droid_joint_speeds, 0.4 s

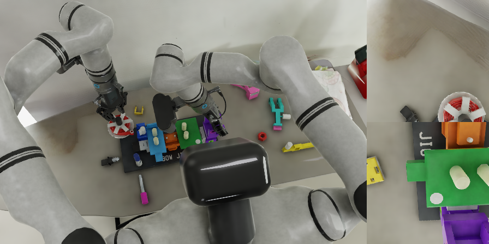R joints 102 102 -148 -50 -91 -102 155, 330 -103 87, 0 -43 -90, 100 2 0, 52. L joints -84 -66 145 67 75 88 -264, 386 179 143, 1 1 -100, 65 -76 0, 27. Camera -61 85 870, 47 -9 -88, -20 -98 0

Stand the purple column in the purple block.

[-0.02, 0.04, -0.02, 0.02, -0.02, 0.03, 0.00, 0.84, 0.00, 0.00, 0.00, 0.00, 0.00, 0.00, 0.00, 0.55]
